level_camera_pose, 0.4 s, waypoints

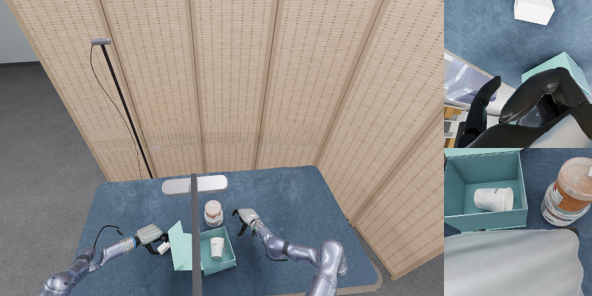R 51 1103 544, -66 74 -11, -18 -1 98, 99, tips -17 70 141, -22 153 145, -31 82 98, -43 82 79, -60 84 69. L -306 1084 431, 50 83 -26, 48 -2 88, 48, tips 1 83 131, 14 121 155, 20 80 97, 33 81 78, 48 86 68. Camera 1221, -2 71 71, 100 2 0
R513776386434574489482499598099t500500500i500500500m500500500r500500500l500500500 L424771358550583474548498588048t500500500i500500500m500500500r500500500l500500500

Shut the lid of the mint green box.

R511778392431572489483499599103i500499500 L427767354569565469541500591045
